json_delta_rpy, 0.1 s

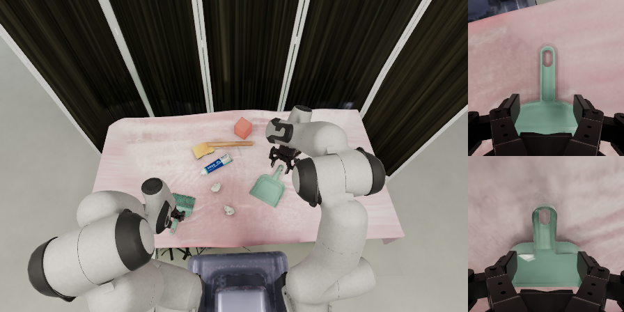R 512 -193 86, -30 19 -93, -54 -84 1, 62. L 286 292 69, 1 -1 -100, 23 97 0, 56. Camera -99 28 1200, 52 0 -85, -1 -100 0

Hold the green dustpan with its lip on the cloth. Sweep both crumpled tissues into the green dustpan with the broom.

{"right": {"position": {"x": 0.1, "y": 0.0, "z": -4.6}}, "left": {"position": {"x": -0.3, "y": 0.0, "z": -4.9}}}
